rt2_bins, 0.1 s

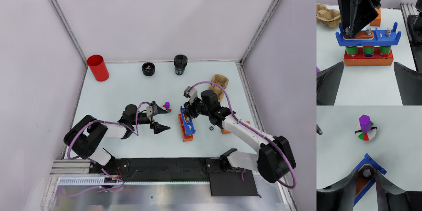R 272 -108 143, 53 62 -58, 76 -65 -1, 32. L 210 0 153, 11 -99 -4, -99 -11 1, 87. Camera -183 30 969, 51 1 -86, 0 -100 -2

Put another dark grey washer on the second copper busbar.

0 129 127 136 128 128 124 163 128 128 128 128 128 128 1
